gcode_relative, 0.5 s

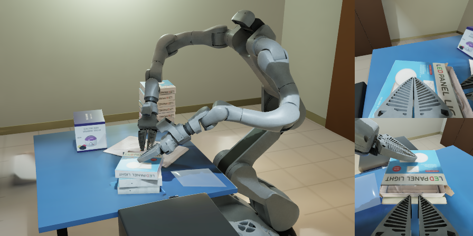R 549 78 103, 30 63 -72, 90 -44 0, 16. L 604 205 126, 77 -28 -57, -34 -94 0, 0. Camera 970 1691 872, -32 -88 -34, -94 34 0

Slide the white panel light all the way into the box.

T1 G91 G1 X7.1 Y14.9 Z-0.2 A-0.1 B0.1 C0.0 S18.1
